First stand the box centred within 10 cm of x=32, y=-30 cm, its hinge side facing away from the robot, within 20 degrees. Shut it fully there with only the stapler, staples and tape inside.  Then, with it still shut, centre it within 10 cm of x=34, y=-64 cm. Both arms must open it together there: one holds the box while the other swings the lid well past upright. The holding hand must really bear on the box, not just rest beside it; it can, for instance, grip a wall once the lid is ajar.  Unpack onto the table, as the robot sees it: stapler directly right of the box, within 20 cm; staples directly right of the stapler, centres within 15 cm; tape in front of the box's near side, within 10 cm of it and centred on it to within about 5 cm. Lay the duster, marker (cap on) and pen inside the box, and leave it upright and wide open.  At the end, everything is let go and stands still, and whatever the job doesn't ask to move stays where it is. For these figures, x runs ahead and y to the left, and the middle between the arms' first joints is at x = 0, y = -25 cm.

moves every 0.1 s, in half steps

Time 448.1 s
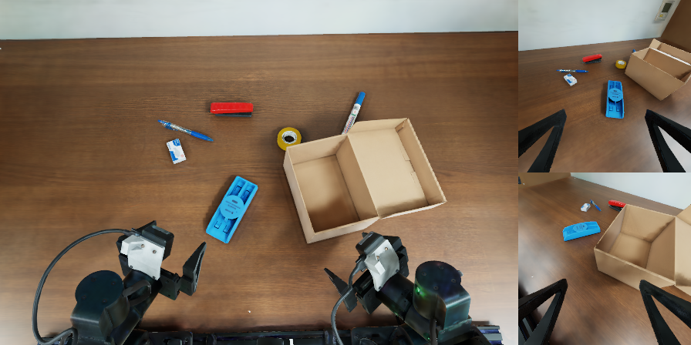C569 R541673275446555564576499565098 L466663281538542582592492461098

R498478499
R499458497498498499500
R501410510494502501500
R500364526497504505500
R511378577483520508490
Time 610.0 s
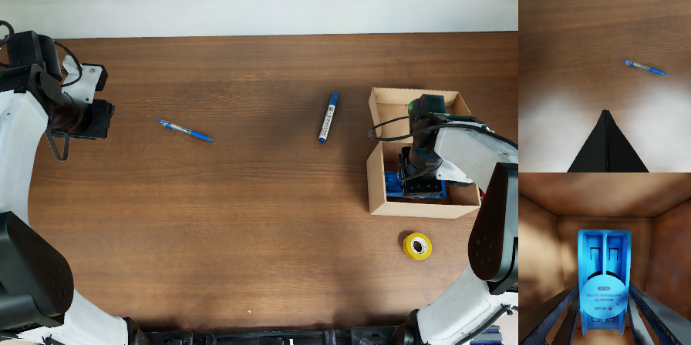C569 R589695316525597496496497400054 L424660334503595532600499493000

R507504497
R506502499
R506502499
R506502499
R506500499
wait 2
R502498501501502498514
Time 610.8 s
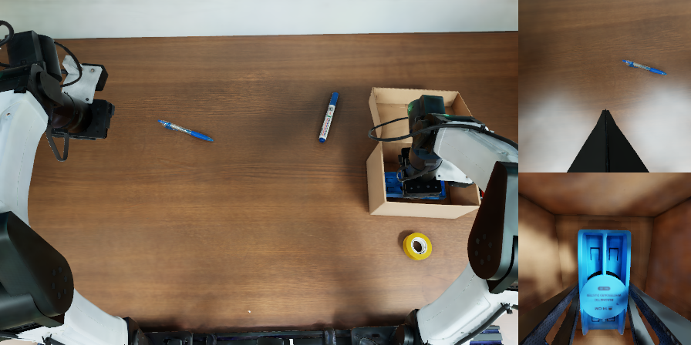C569 R589695316525597495496496400054 L424660334503595532600499493000

R502498501501502498512
R502498501500502500508
R500500500
R502476508504502500500
R501450517509500501500
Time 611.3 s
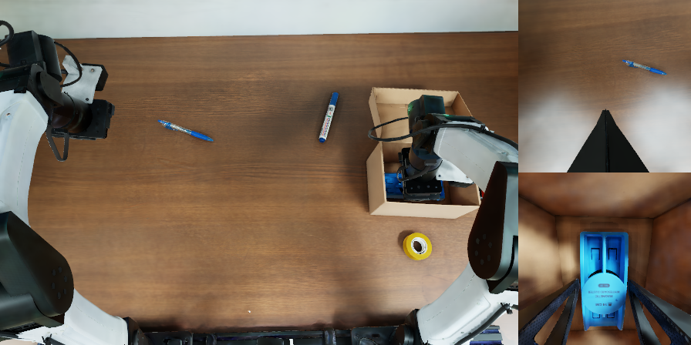C569 R589695316526596495496495400065 L424660334503595532600499493000

R503424518510500499500
R502400523513500499500
R501360524516500501500
R501332522516498501500
R475322529516486508500
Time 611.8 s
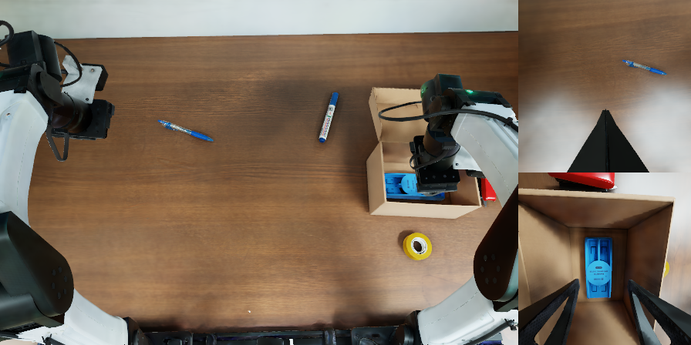C569 R589675315526596491496492400065 L424660334503595532600499493000

R448324534517472515500
R409388540510446525500
R376448548506426532500
R360488543502414534500
R356504542502412532500
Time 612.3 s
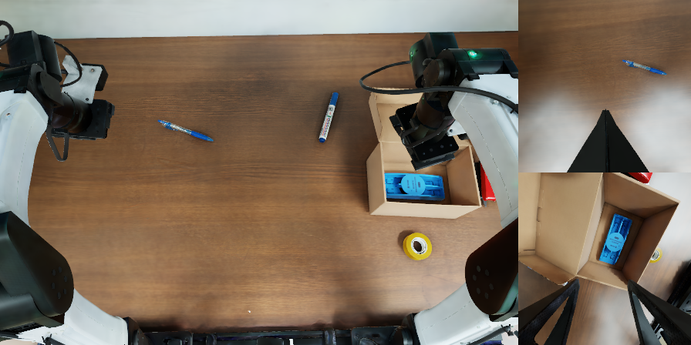C569 R574660321516599501528496404065 L424660334503595532600499493000

R357510540503410530500
R357508540505410529500
R358504539508408529500
R356504538513408529500
R356504538515408528500
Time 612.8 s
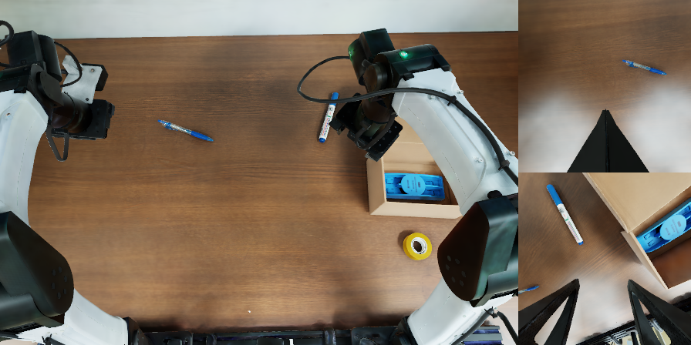C569 R545665328498600507578506438065 L424660334503595532600499493000

R357504533516408527500
R357502533520408524500
R355502532521408523500
R356500530524408522495
R356500530527410521495
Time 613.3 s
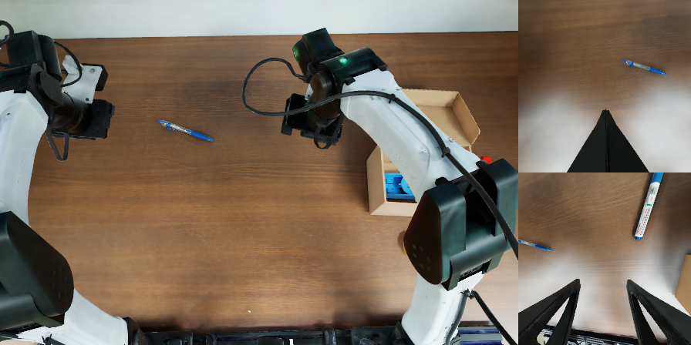C569 R519669335482597514598520490062 L424660334503595532600499493000

R357500529529410521500
R355500528532410520500
R356500526536410518500
R358500524539412517500
R358498524542412517500
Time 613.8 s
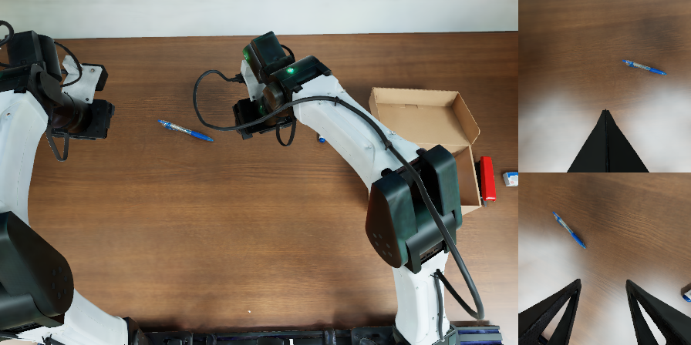C569 R494673342465591521586523546061 L424660334503595532600499493000

R356498523543414515500
R357498522546414512500
R358500520549416512500
R358502520549420512500
R358506520549424512500
